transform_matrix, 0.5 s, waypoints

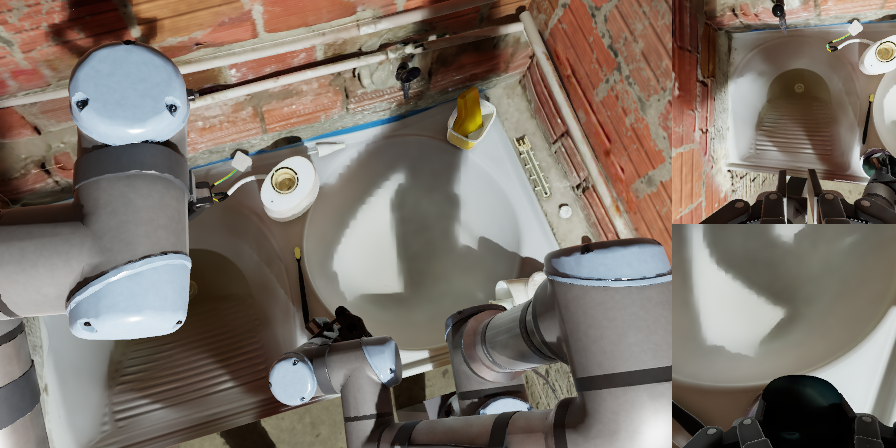R 237 -79 64, 20 -36 -91, -89 -45 -2, 56. L 376 130 581, 8 24 -97, 1 -97 -24, 20. Camera 118 -20 1201, 30 -9 -95, -28 -96 0
right matrix: 0.400 -0.895 0.198 0.237 -0.818 -0.446 -0.362 -0.079 0.413 -0.017 -0.911 0.064; gripper: 0.056
left matrix: 0.996 0.011 0.084 0.376 -0.009 -0.971 0.239 0.130 0.084 -0.239 -0.967 0.581; gripper: 0.020

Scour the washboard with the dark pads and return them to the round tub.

right matrix: 0.400 -0.895 0.197 0.235 -0.819 -0.446 -0.361 -0.077 0.411 -0.017 -0.911 0.070; gripper: 0.015
left matrix: 0.996 0.011 0.083 0.376 -0.009 -0.971 0.240 0.130 0.084 -0.240 -0.967 0.581
